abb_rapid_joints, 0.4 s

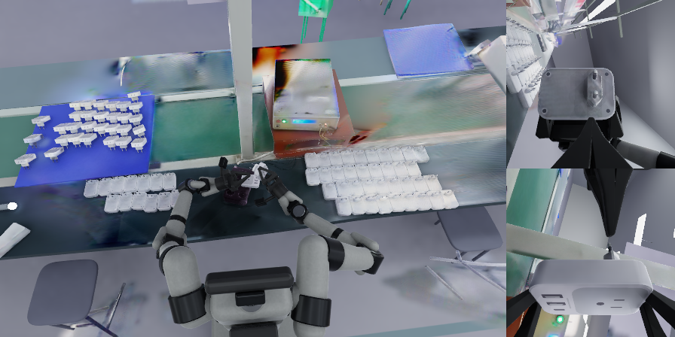R joints -14 52 -44 -114 -67 14 15, 513 -78 196, 83 55 5, -21 23 95, 82. L joints -25 17 -19 -68 74 62 -60, 506 -14 196, 11 -96 26, -20 23 95, 0. Camera -138 -11 1255, 54 -2 -84, -7 -100 -2
T_ROB_R: MoveAbsJ [-14.5,52.1,-44.0,-113.7,-67.4,13.6,14.9], vmax, fine, tool0;
T_ROB_R: g_MoveTo 81.7;
T_ROB_L: MoveAbsJ [-24.9,16.9,-19.2,-67.6,74.1,62.3,-59.6], vmax, fine, tool0;
T_ROB_L: g_MoveTo 0.0;

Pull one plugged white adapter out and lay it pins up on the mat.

T_ROB_R: MoveAbsJ [-14.4,52.1,-43.9,-113.7,-67.4,13.5,14.8], vmax, fine, tool0;
T_ROB_R: g_MoveTo 40.6;
T_ROB_L: g_MoveTo 38.0;
